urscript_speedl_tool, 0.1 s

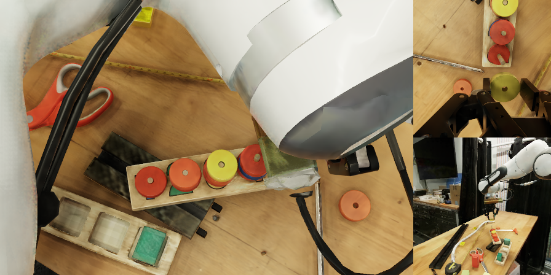R 117 559 158, -6 100 -7, -20 6 98, 36. Camera 677, 0 96 27, 100 0 0

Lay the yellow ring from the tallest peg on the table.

speedl(in_tool([-0.068, -0.010, 0.127, -0.10, -0.08, 0.01]), a=5)
rq_move(183)
